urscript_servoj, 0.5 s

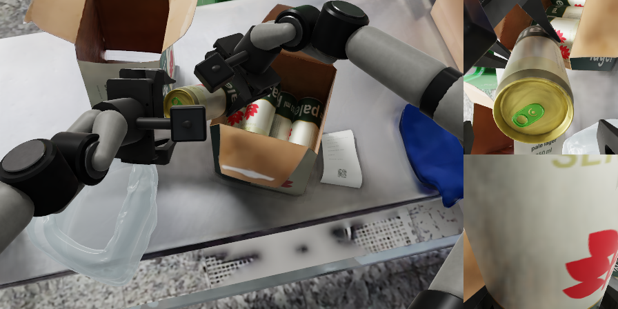R joints -79 43 -68 -85 27 -6 -71, 476 -48 313, -10 54 -84, 87 45 18, 56. L joints -99 69 -81 -125 32 12 -32, 410 38 411, 45 -57 -69, -77 14 -62, 77. Camera -8 40 1100, 43 -10 -90, -22 -98 0
servoj([-1.3734, 0.7583, -1.1894, -1.4851, 0.4692, -0.1083, -1.2478]) # right
rq_move(96) # right
servoj([-1.7217, 1.2100, -1.4219, -2.1835, 0.5572, 0.2048, -0.5557]) # left
rq_move(36) # left

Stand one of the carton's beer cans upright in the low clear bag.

rq_move(135) # right
servoj([-1.6704, 1.0845, -1.4202, -2.1320, 0.5429, 0.2574, -0.4987]) # left
rq_move(76) # left
